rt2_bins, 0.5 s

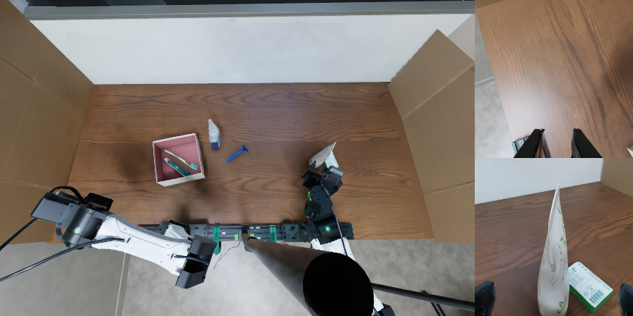R 231 -296 186, 87 -43 -25, -45 -89 0, 74. L 77 472 271, 17 55 -82, 95 -32 -2, 19. Camera 28 31 907, 32 0 -95, -1 -100 0

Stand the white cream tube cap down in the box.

0 128 128 128 128 128 128 53 128 128 127 128 128 128 202
